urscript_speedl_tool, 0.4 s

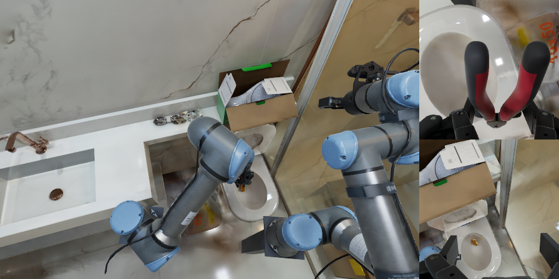R 436 599 456, 6 86 50, 100 -1 -10, 87. L 207 1280 423, 2 99 -10, -100 2 7, 54. Camera 1046, 2 88 48, 100 -2 0

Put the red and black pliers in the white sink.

speedl(in_tool([0.000, 0.000, 0.000, 0.00, 0.00, 0.00]), a=5) # right
rq_move(2) # right
speedl(in_tool([0.025, 0.138, -0.196, 0.06, -0.18, 0.18]), a=5) # left
rq_move(213) # left
